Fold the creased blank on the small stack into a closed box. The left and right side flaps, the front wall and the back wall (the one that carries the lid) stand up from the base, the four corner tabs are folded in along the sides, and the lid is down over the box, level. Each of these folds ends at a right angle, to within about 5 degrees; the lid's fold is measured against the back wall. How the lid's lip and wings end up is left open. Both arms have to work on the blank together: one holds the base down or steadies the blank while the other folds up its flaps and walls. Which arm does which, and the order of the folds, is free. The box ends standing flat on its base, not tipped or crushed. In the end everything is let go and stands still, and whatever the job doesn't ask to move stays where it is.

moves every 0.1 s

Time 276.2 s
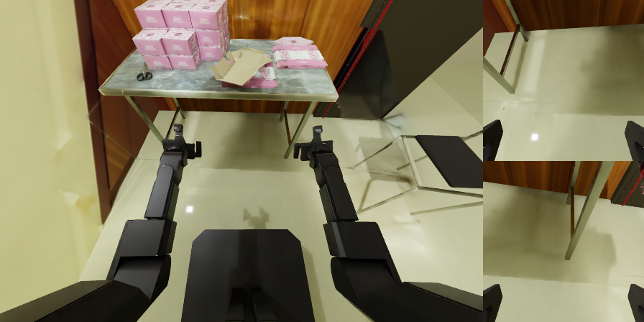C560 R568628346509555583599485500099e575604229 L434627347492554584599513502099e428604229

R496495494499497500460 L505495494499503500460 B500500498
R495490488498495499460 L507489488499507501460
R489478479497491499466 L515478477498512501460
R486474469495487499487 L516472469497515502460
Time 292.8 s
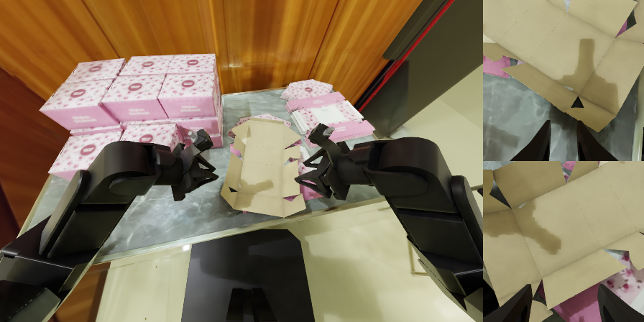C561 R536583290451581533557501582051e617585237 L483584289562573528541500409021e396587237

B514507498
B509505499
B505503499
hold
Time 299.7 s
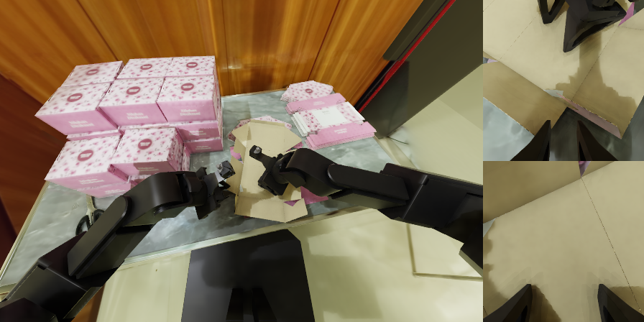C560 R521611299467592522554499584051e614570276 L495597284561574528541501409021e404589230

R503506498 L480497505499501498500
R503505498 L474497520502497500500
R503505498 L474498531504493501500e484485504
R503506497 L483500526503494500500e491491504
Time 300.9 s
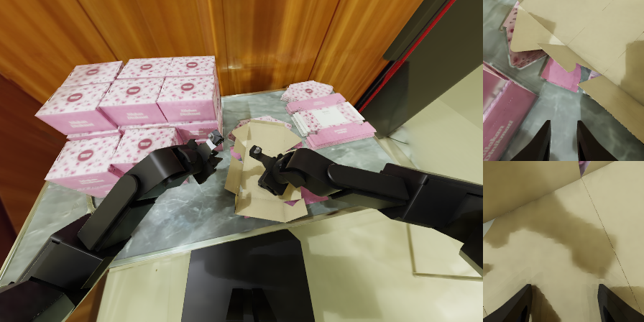C560 R521611299467592522554499584051e614570276 L486595311546568557559525423021e406590237

R503505498 L510514533500495500500
R503505498 L511514527498497500500
R503505498 L509517524498498501500
R503505498 L514512517
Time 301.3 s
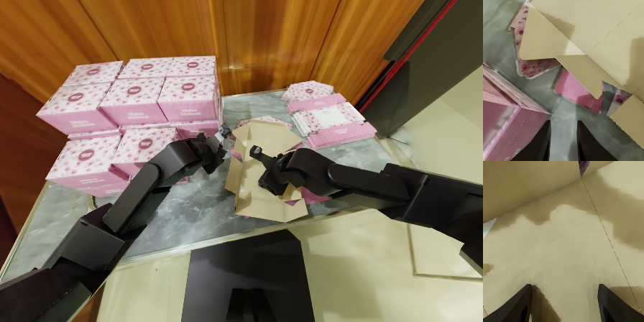C560 R521611299467592522554499584051e614570276 L488601321541569560562527426021e411592244

R502505498 L520500514
R502506497 L500500500500500500500 B500500500
R502505498 L500500500
R502505498 L497498501
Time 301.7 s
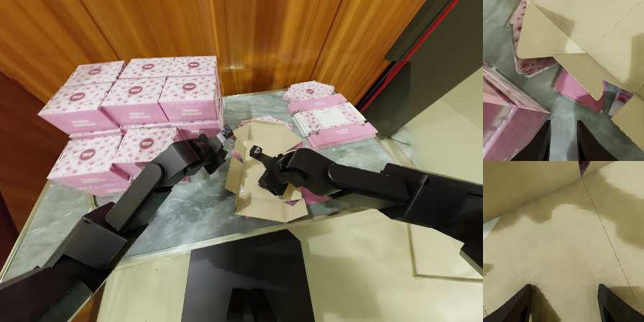C560 R520613298467592522554499584051e612572275 L487603319541569559562527426021e410594242

R502505498 L500499499
R502505498 L501498499
R502504499 L501497499
R502504499 L501497499
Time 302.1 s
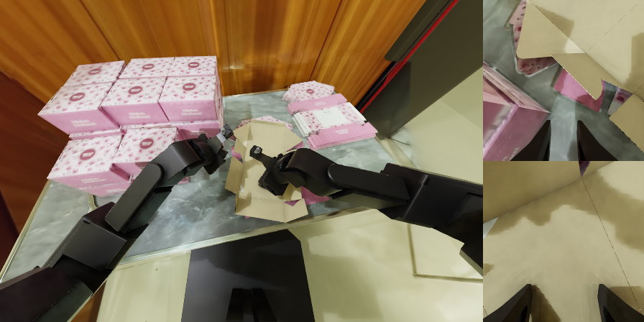C560 R520613298467592522554499584051e612572275 L487603319540570559562527426021e410594242

R502504499 L501497499
R502504499 L501497499
R502504499 L501497499
R502504499 L501497498
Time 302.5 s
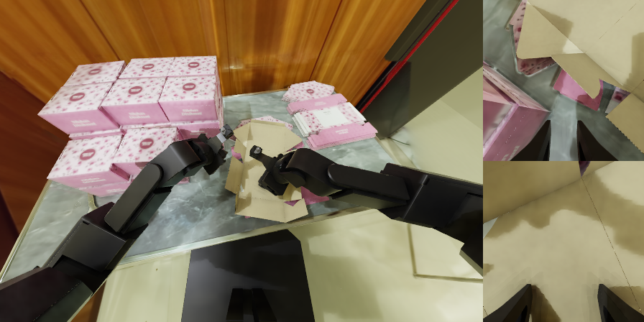C560 R520613298467592522554499584051e612572275 L487602318540570559561528426021e410594242

R502505499 L501497498
R502505499 L501497498
R502504499 L501498498
R502504499
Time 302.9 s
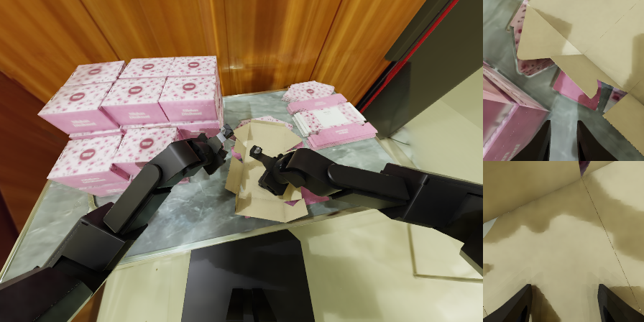C560 R520613298467592522554499584051e612572275 L487601318540569560561528426021e410594242

R502505499
R502504499
R502504499
R502504499 Le492493506
R502504499 Le483484515
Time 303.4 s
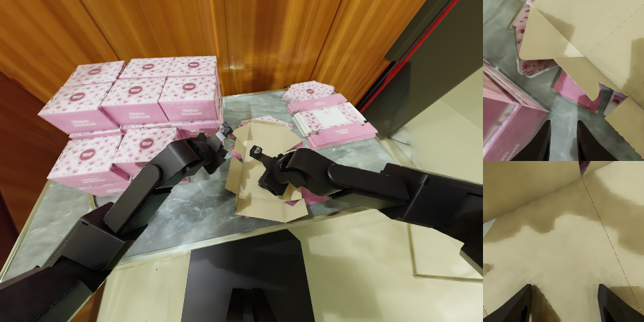C560 R520613298467592522554499584051e612572275 L487601318541569560563525427021e409593243

R502505499 L500501499501502503500e477476521
R502505499 L497500501e477474523
R502504499 Le478472524
R502504499 L500502498e479471524
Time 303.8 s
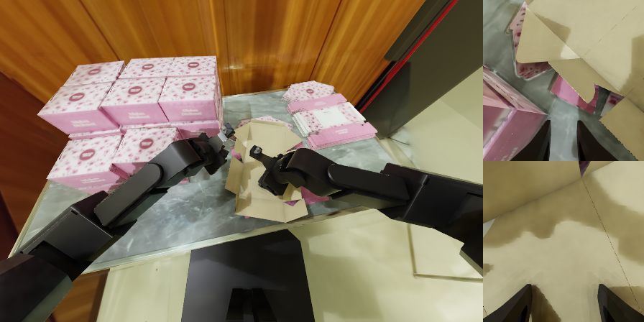C560 R520613298467592522554499584051e612572275 L488601318541569560562527426021e402586250

R502504499 L496502500
R502504499 L497501500
R502504499 L498502499
R502504499 L498502500
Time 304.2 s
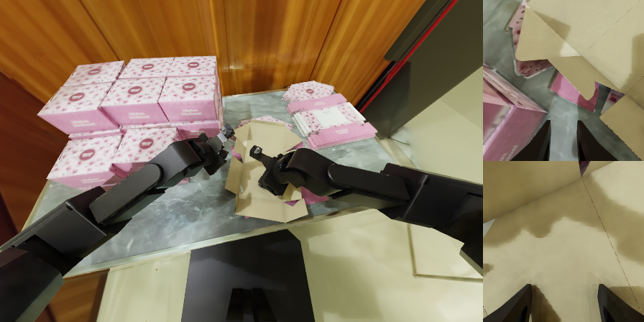C560 R520613298467592522554499584051e612572275 L487601318540570560562528426021e400583253

R502504499 L498500501
R502504499
R502504499
R502504499
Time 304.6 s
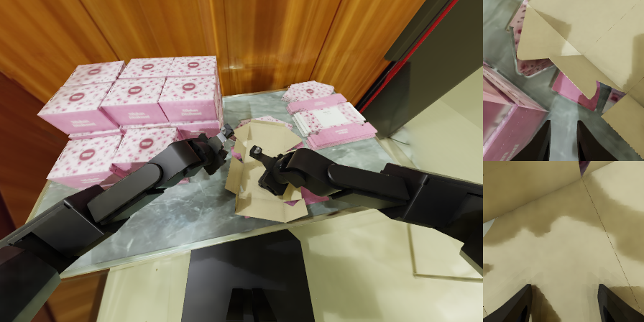C560 R520613298467592522554499584051e612572275 L487601318540570560562528426021e399581254

R502504499
R502505499
R502505499
R502504499 L501501503500500499500
R502504499 L502502506
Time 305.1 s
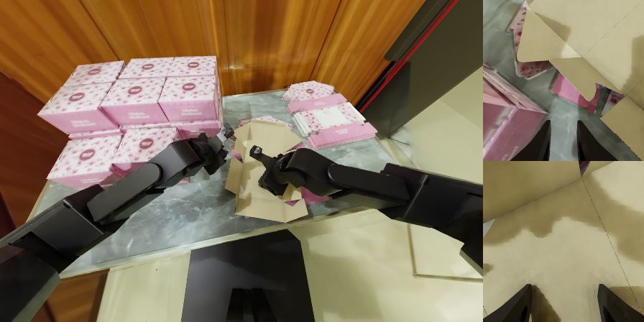C560 R520613298467592522554499584051e612572275 L488601318541569560562527426021e399581254

R502504499 L502504508499499499500
R502504499 L503505509
R502504499 L501507511498498499500
R502504499 L502506509
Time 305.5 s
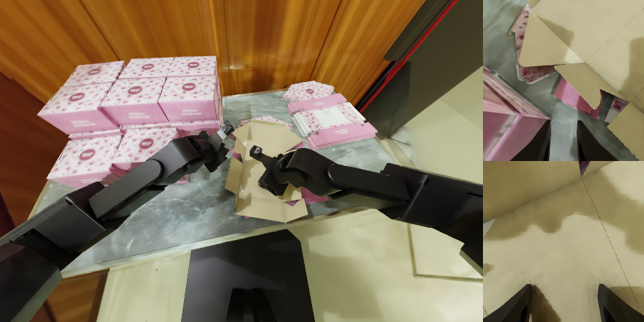C560 R520613298467592522554499584051e612572275 L488601320542569560563526426021e400581255

R502504499 L504505508
R502504499 L506504508
R502504499 L508503509499499499500
R502504499 L507504508
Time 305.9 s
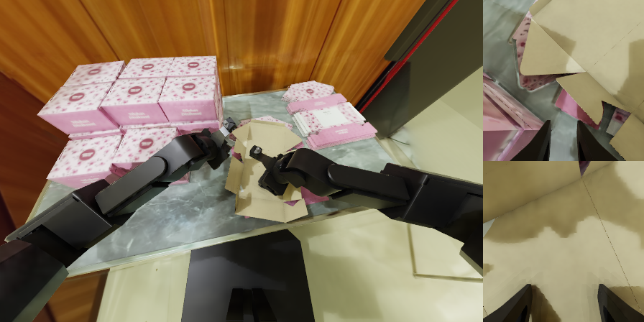C560 R520613298467592522554499584051e612572275 L490600322543568560563525427021e401582257

R502504499 L507504505
R502504499 L508503502
R502505499 L509502501
R502504499 L509501501
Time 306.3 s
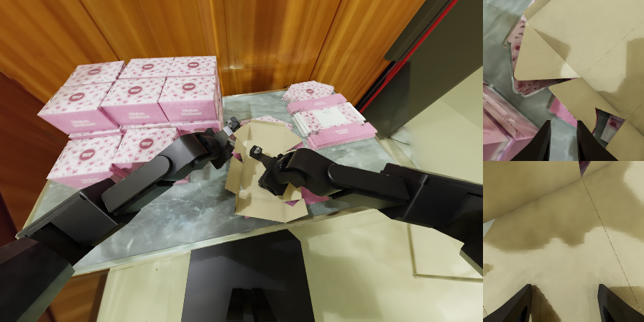C560 R520613298467592522554499584051e612572275 L492600322543569559563524426021e404583258

R502504499 L509500501
R502504499 L510498501
R502504499 L511499500
R502504499 L510499500
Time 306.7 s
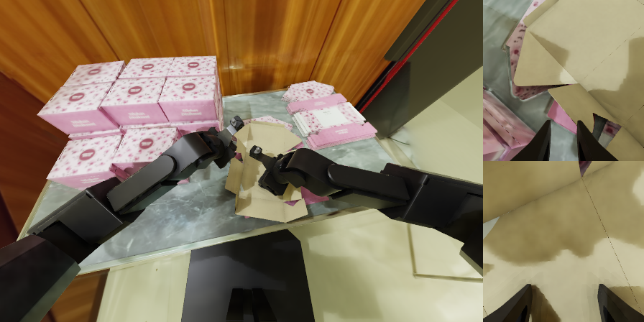C560 R520613298467592522554499584051e612572275 L495599322542569559563524427021e406584260

R502504499 L510500500
R502504499 L511500499
R502504499 L512500499
R502504499 L512500498
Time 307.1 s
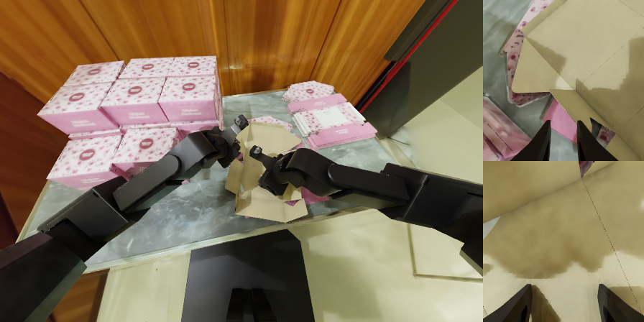C560 R520613298467592522554499584051e612572275 L497598322542569559564524427021e408585261

R502504499 L511500498
R502505499 L512500498
R502504499 L511500498
R502504499 L508501499
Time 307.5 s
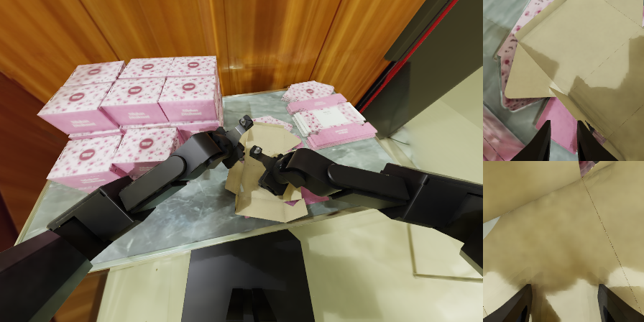C560 R520613298467592522554499584051e612572275 L500598321542569559563524426021e411586262

R502504499 L503500501
R502504499 L503500501
R502504499 L503500501
R502504499 L503500501
R502504499 L502501501
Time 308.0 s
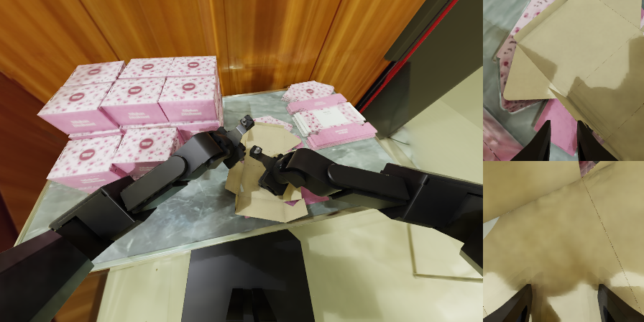C560 R520613298467592522554499584051e612572275 L501598321542569559563524426021e411587262

R502504499
R502504499
R502504499
R502504499
R502504499
R502504499
R502504499 L493502502500497502500
R502504499 L486503505501495505500
R502504499 L485496499500498502500
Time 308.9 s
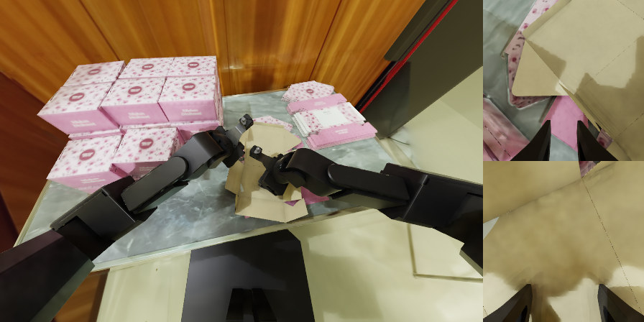C560 R520613298467592522554499584051e612572275 L499598322538569561565527429021e411587262

R502505499 L485489493499501499500
R502504499 L479483483498500495500
R502504499 L478479475496498491500
R502504499 L485487477497498493500
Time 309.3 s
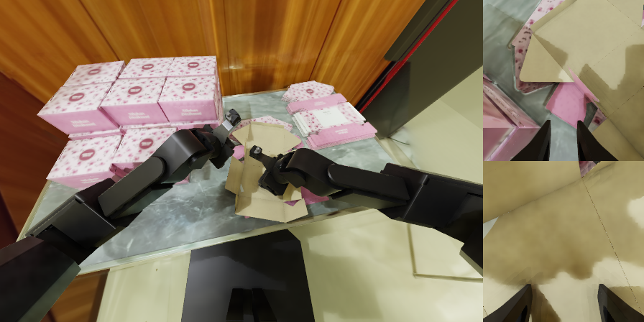C560 R520613298467592522554499584051e612572275 L493592317543569559568518429021e405585257

R502504499 L490497473495495493500
R502504499 L492500470492492491500
R502504499 L493501462490492489500
R502504499 L493500462490492488500
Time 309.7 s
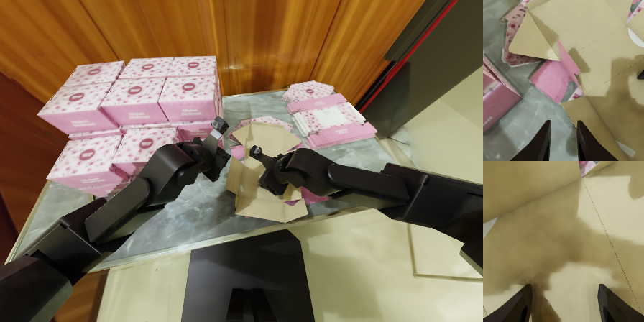C560 R520613298467592522554499584051e612572275 L490592306545569557577502437021e404588247

R502504499 L494499463491492488500
R502504499 L494499464491491488500
R502504499 L496501471490491488500e499506471
R502504499 L498501478490491488500e501506475
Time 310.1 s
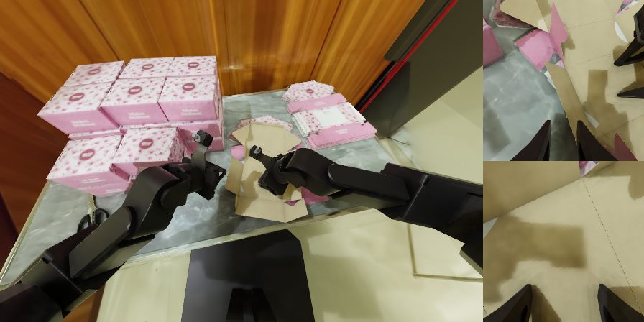C560 R520613298467592522554499584051e612572275 L487593295548569554584481450021e404592235

R502504499 L498502483491492489500
R502504499 L499503483491492488500
R502504499 L498503484490491488500
R502504499 L499502485490490488500
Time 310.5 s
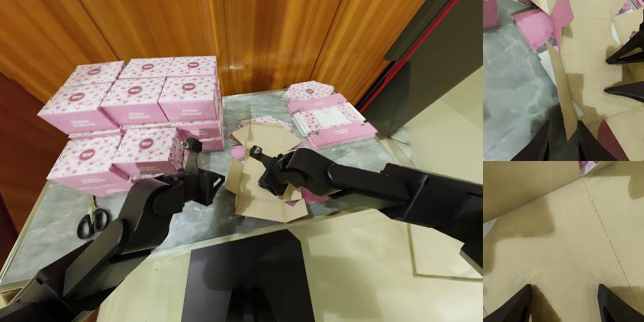C560 R520613298467592522554499584051e612572275 L487595290552568551585461465021e406594226

R502505499 L499502486491490488500
R502504499 L499503484491491487500
R502504499 L499506487491491488500e516508464
R502504499 L501508489490490488500e521510465
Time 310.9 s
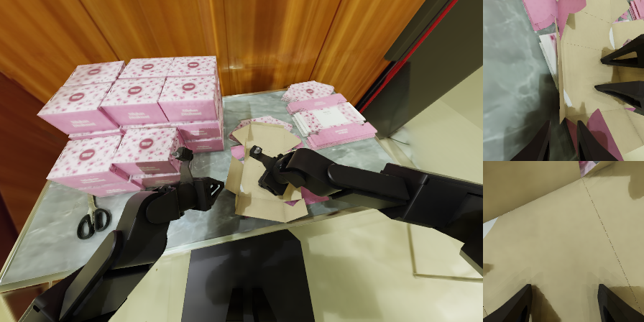C560 R520613298467592522554499584051e612572275 L487597286557565550581444482021e411597215

R502504499 L508512499493493492500
R502504499 L509515505497498498500
R502504499 L509517508
R502504499 L508516508
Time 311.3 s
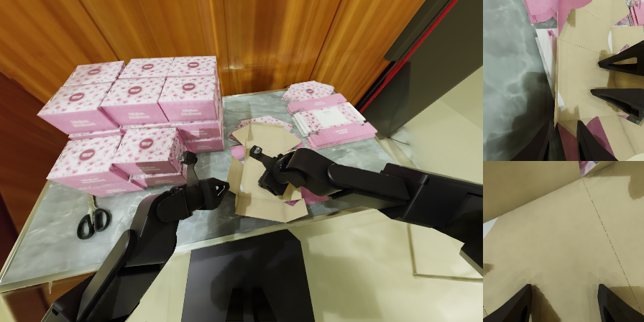C560 R520613298467592522554499584051e612572275 L490600287558564550578439487021e417600212

R502504499 L506511505e510505498
R502504499 L505510503e510505497
R502504499 L503510504
R502504499 L501511504
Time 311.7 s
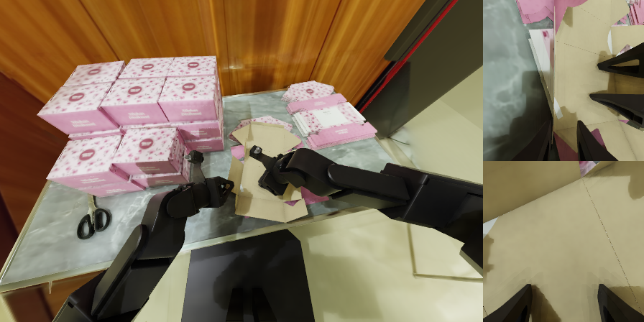C560 R520613298467592522554499584051e612572275 L493602289559564550578439487021e420602212

R502505499 L502511504
R502504499 L504509504
R502504499 L503509505
R502504499 L502506503
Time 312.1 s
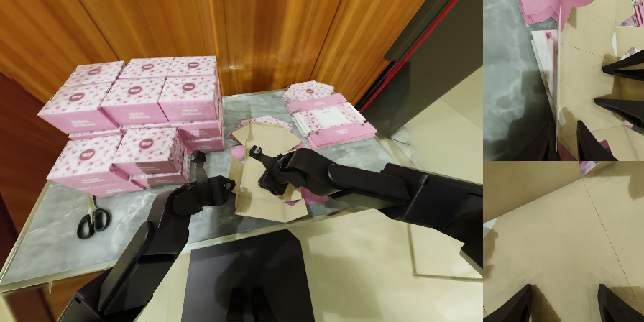C560 R520613298467592522554499584051e612572275 L494604290558564550578439488021e421603213

R502504499 L501505501
R502504499 L501504500
R502504499 L501504500
R502504499 L500504500
R502504499 L500504500
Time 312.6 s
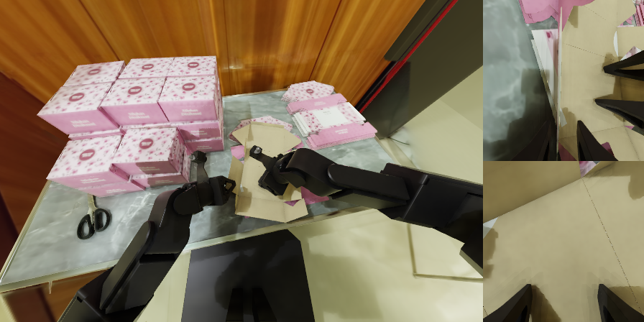C560 R520613298467592522554499584051e612572275 L494605290558564550578439488021e421603213

R502504499 L500503501
R502504499
R502504499
R502504499
R502504499
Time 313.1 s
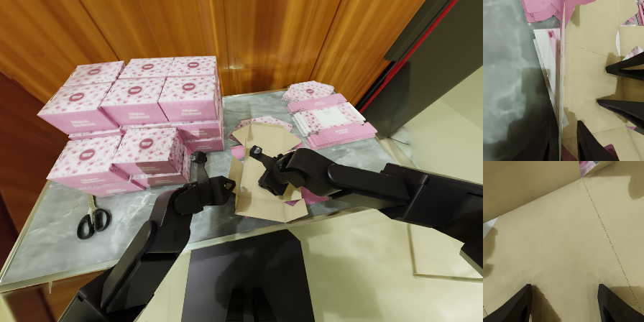C560 R520613298467592522554499584051e612572275 L494605290558565550578439488021e421603213

R502504499499500499470 L499501500500499500479
R502504499499500499470 L498502500500499500479
R503495499499501499481 L498502499499500500492
R504485500 L498500499
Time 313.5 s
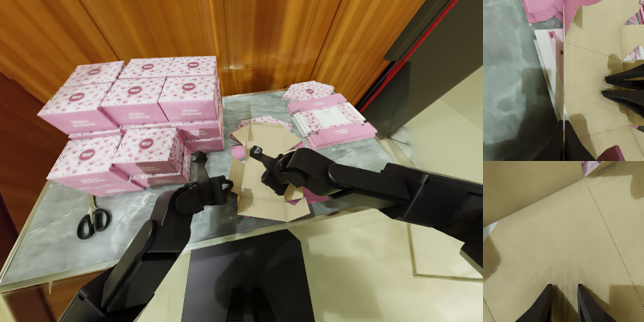C560 R521613297469593520554500584020e612571275 L494606290558565550578439488001e421603213

R504471499e504482513 L498500499
R502459503502500502500e505475517 L498500500
R499454502505497502500 L498500500
R504460500505498505500 L498500499
